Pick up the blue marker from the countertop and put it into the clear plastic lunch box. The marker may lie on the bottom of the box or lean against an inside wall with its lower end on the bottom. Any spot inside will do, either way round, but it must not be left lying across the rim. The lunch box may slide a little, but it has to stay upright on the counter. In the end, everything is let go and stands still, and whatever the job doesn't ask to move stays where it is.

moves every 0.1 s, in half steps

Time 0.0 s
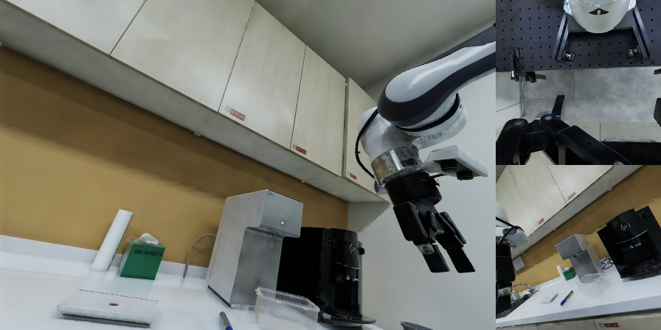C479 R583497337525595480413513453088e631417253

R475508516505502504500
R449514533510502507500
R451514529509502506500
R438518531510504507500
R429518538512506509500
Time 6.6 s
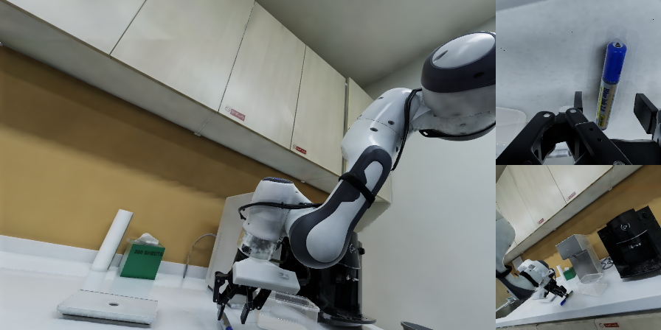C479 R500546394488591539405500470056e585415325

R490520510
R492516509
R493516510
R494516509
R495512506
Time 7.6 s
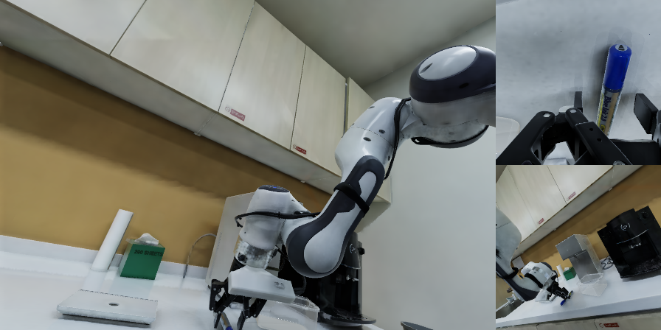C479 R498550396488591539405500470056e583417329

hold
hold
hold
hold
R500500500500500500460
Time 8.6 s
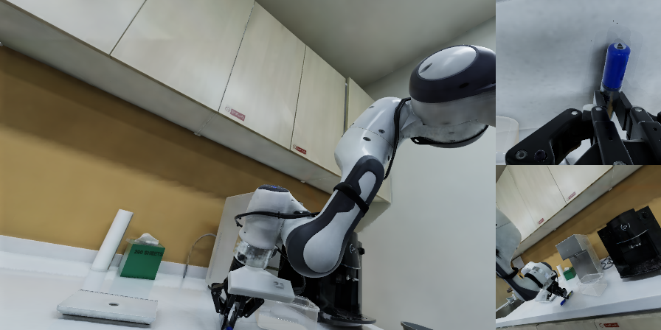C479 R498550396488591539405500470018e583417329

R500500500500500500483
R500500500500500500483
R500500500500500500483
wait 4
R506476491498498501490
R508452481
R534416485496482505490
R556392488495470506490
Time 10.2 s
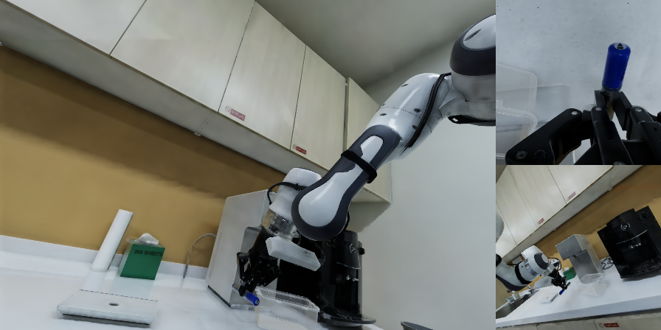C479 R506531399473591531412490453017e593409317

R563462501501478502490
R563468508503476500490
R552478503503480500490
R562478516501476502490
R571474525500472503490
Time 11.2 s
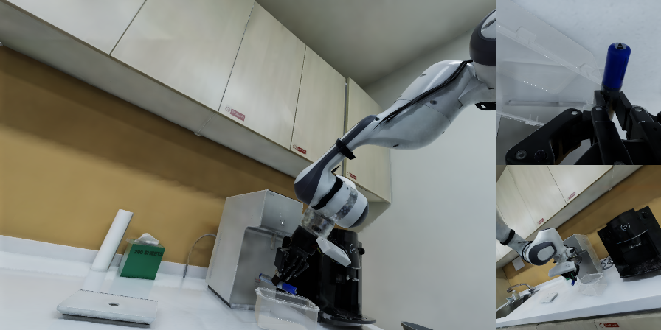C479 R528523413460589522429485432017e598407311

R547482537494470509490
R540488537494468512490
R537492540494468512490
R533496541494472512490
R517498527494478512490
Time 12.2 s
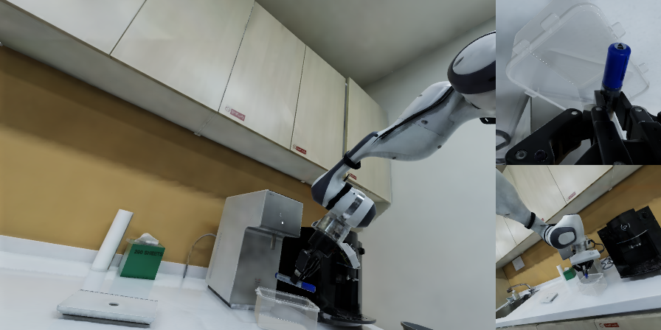C479 R542521425453588510446480418017e602409320

R502494509497486510490
R502494506497486510490
R502494506497486510490
R501494504496488508490
R496494501496490508490
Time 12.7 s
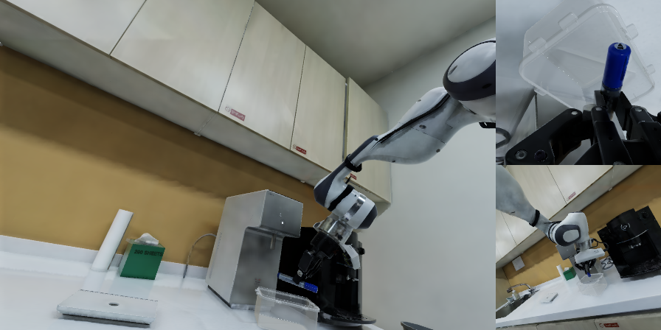C479 R544521428451587507449479416017e603409322

R492494496496492508490
R491494494498492507490
R491494492498494507490
R491494492498494507490
R492494493498496507490
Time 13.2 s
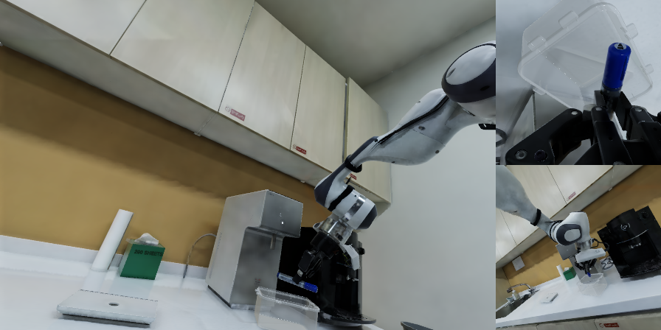C479 R543521428449586505452477416017e603410323

R495494496
R494496499
R494498499
R496500498
hold
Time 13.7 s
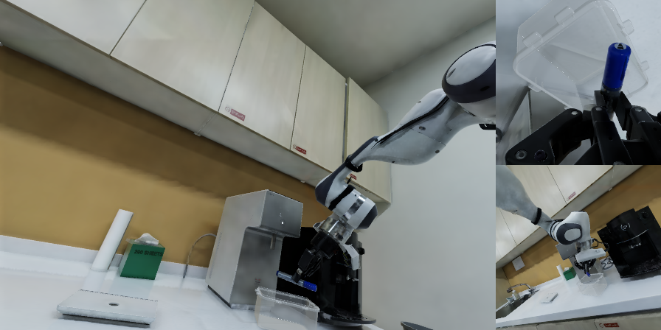C479 R543520427448585504453475415017e604410323

hold
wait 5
R494524502
R485546504
R478572507
R471588511
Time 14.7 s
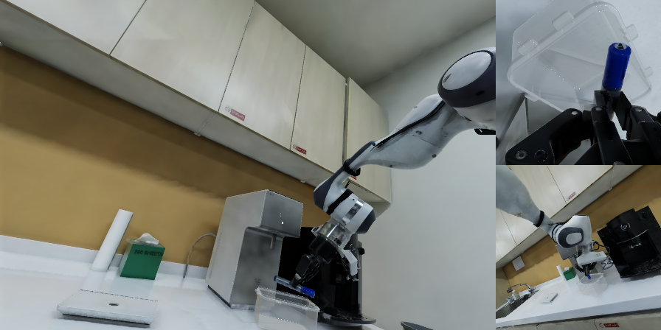C479 R541526427447585503453474415018e604411326

R472586513
R474576515
R476562515
R479548518
R480538517
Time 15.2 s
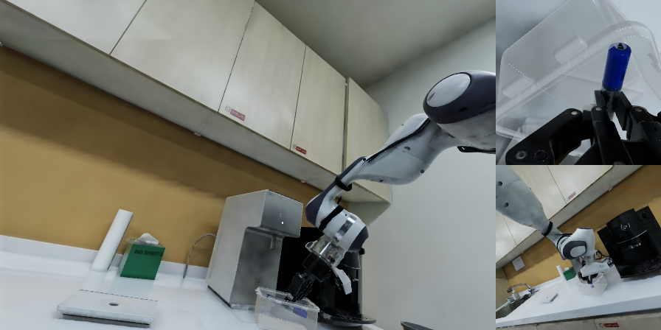C479 R537539427447585502453473416018e603416335

R483530518
R485526516
R486522515
R487522512
R488522511
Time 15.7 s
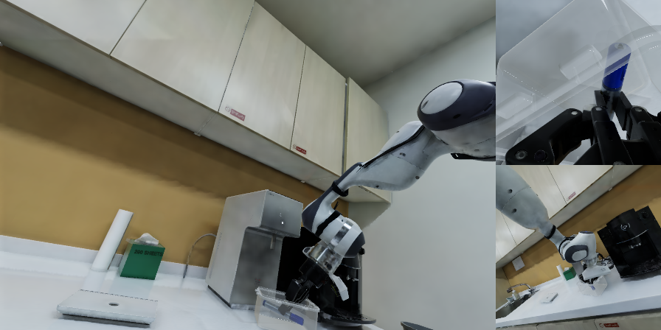C479 R536543428447585502453473416018e602418338

R488522511
R490516513
R491510512
R493506510
R494504509
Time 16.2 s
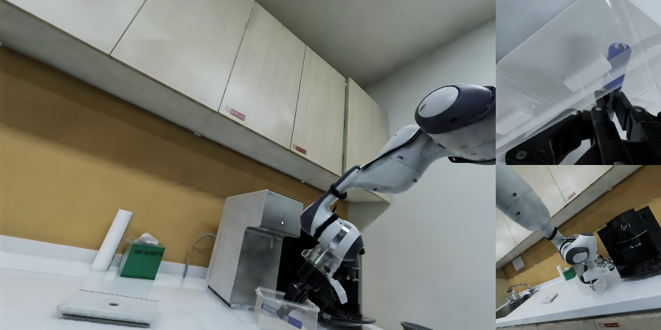C479 R535546428447585502453473416018e602419340

R494502509
R494502509
R495504506
R498504504
R500502503
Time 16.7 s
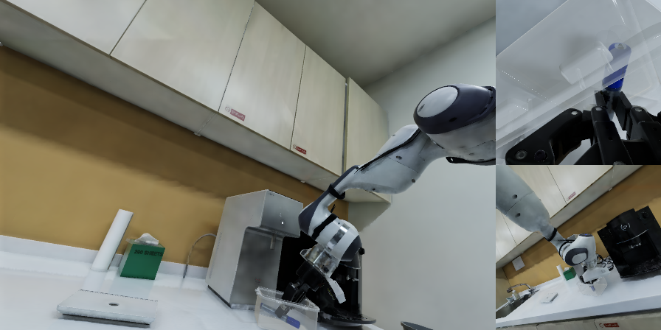C479 R534546429448585504453475415018e601419340

R502502503
R504500502
hold
hold
hold
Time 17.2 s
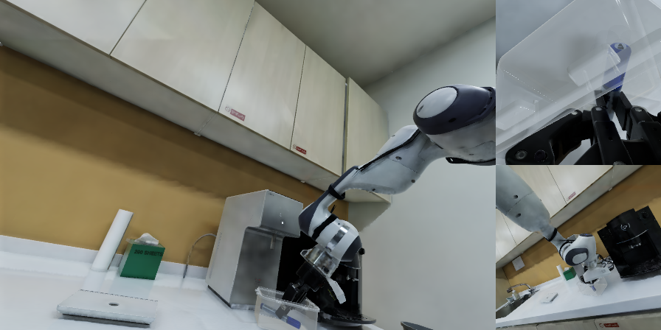C479 R534546430448585505453476415018e601420340

hold
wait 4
R500498500500500500514
R500498500500500500512
R500498500500500500512
R502500499
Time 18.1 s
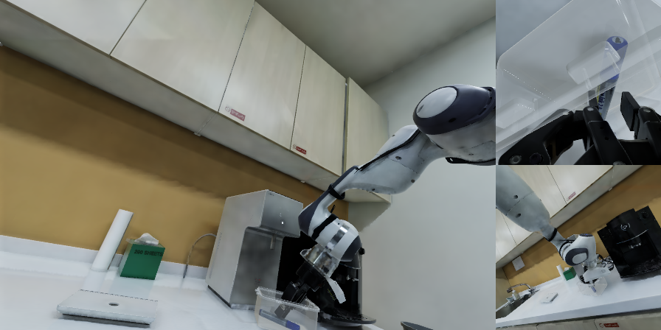C479 R534546430448585505453476415030e601419340

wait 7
R512480493
R524460489
R544430482
R560402473
R574386465
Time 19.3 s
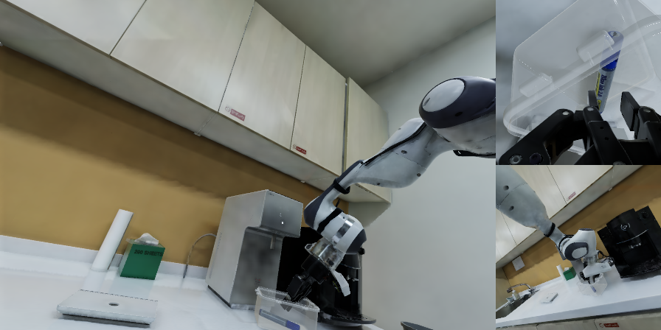C479 R539538431447585505453476415030e603416335

R579380459
R571394458
R562412456
R543446463
R529476469496498495500
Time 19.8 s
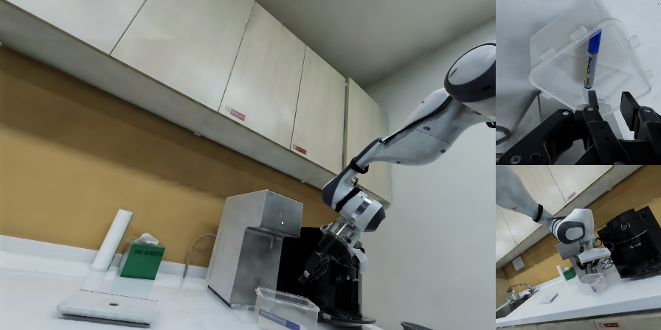C479 R549520427446584506453476415030e605409322

R517494475496498495500
R513504480496500495500
R512504483496500495500
R512502486496500495500
R512500489
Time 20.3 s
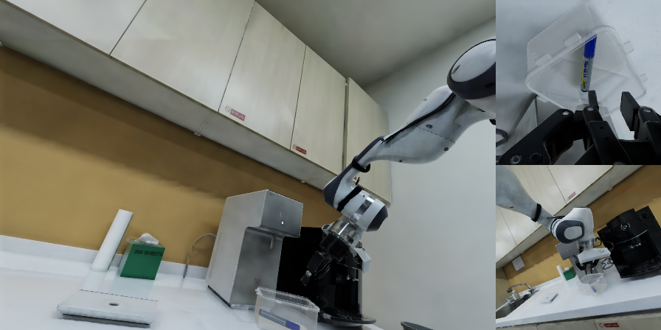C479 R549521426446584505454475415030e605409320

R508498491
R505496494
R502498496
hold
hold
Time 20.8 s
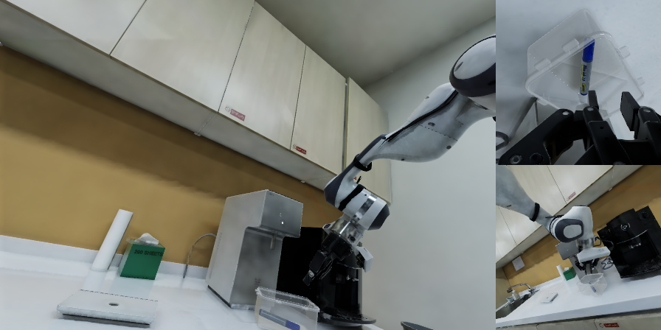C479 R551520424448585504453476415030e605408319

hold
hold
hold
hold
hold
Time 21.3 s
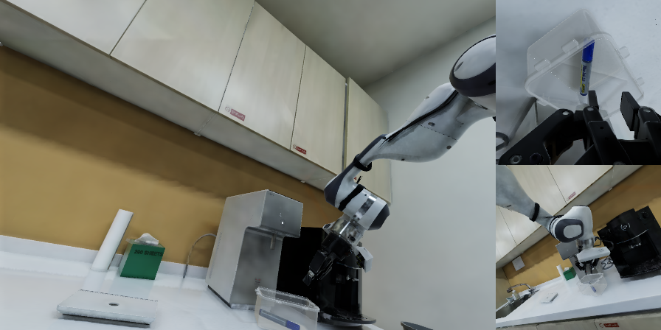C479 R551520424448585504453475415030e605408319

hold
hold
hold
hold
hold
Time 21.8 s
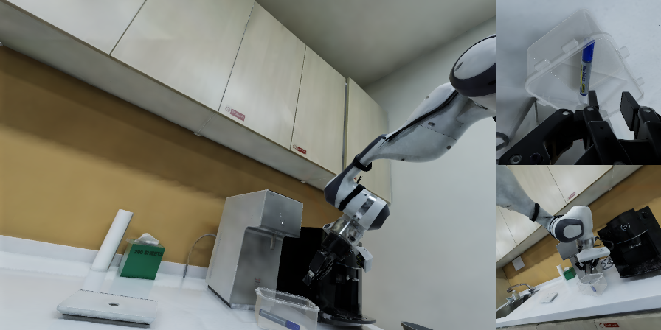C479 R551520424448585504453475415030e605408319

hold
hold
hold
hold
hold
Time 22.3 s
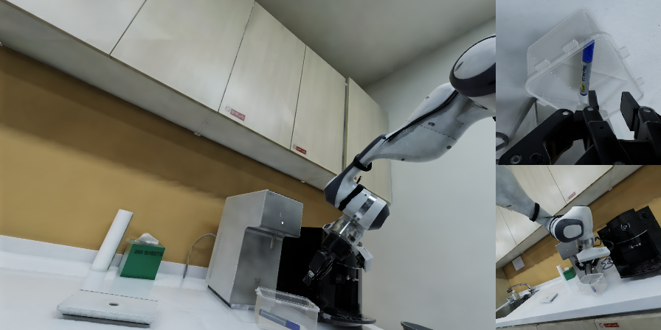C479 R551520424448585504453475415030e605408319

done
